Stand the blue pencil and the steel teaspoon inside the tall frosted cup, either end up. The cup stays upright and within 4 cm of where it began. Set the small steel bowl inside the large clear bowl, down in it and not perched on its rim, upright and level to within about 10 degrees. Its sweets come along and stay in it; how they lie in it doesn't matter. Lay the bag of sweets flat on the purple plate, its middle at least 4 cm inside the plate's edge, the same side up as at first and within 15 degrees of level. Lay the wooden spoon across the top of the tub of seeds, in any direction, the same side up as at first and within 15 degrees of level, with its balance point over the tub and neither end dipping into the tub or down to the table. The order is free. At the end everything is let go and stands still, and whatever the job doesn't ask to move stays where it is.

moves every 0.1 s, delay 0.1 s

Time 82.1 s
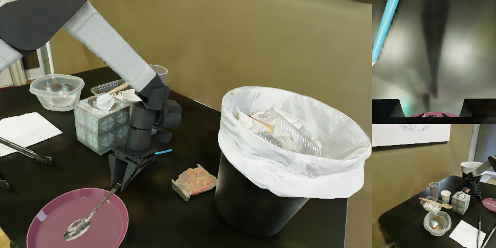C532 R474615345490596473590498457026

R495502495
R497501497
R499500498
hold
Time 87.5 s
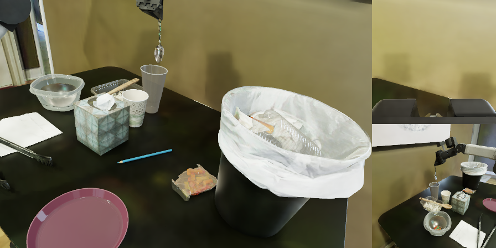C532 R483534453534538586594491467008

R491506510500498503493
R491505510500499503493
R492505509
R492505508
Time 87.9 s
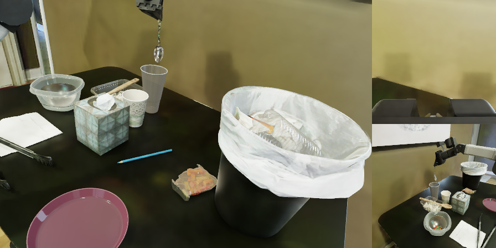C532 R482535454532538587594493468008

R495503505
hold
R502497499
R502498499
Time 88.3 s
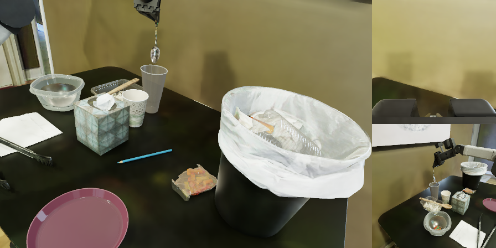C532 R480536456531539587595494468008

R502499499
R502501499
R502501499
R502501499
R502501499
hold
R501506500
R501511502
R502525503498499501493
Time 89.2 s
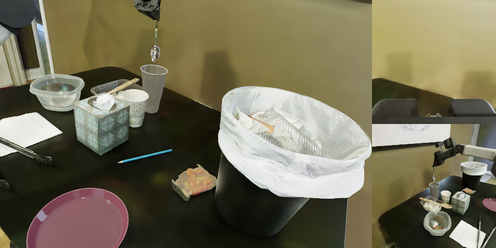C532 R481535457532537587595494468008

R501539502495499503493
R502546502495499503493
R502552503495499503493
R501558503493498504493
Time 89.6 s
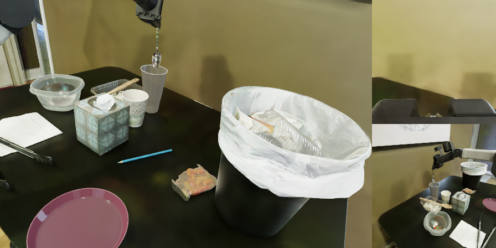C532 R482544458531539587595494468008

R501560503493498504493
R501558503494498504493
R500557502494498504493
R500554502494497504493
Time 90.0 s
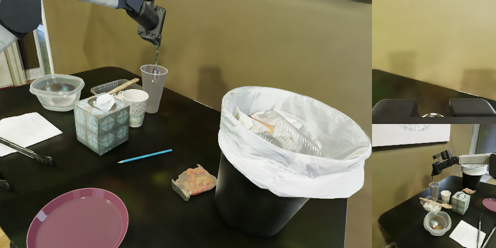C532 R483560460530544585595496469008

R500552501494497503493
R500548501495498503493
R500544500495498502493
R500538498496498502493
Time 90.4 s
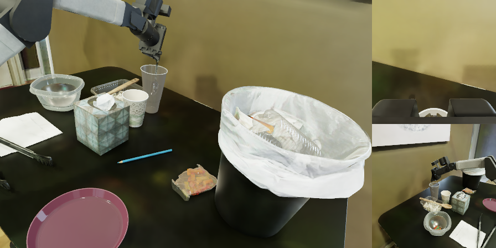C532 R484572461528547584595498470008

R499533498496498502493
R498526497497498501493
R499521497497498501493
R499516496497498501493
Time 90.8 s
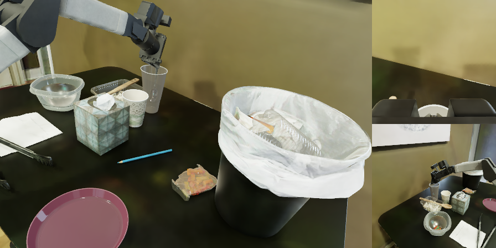C532 R484578462527549583595498470008

R499514496498498501493
R499511496
R499509496
R499509496
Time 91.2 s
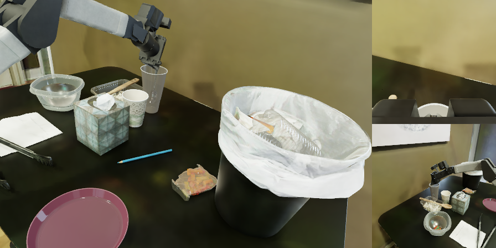C532 R483579462526549583596499471008

R500510496
R500509496
R500506496
R500503498
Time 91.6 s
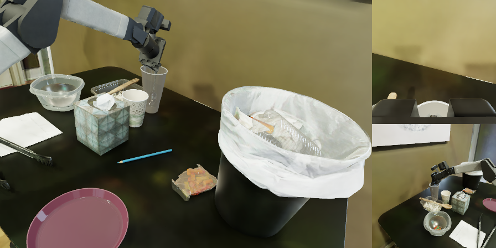C532 R483581461525551583596499472008

hold
R500497501
R500498501
R500498501
R500497501
R500498500
R500498500
R500498501
hold
R500498500
hold
hold
R500498500
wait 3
R500498500500500500514
R500498500500500500513
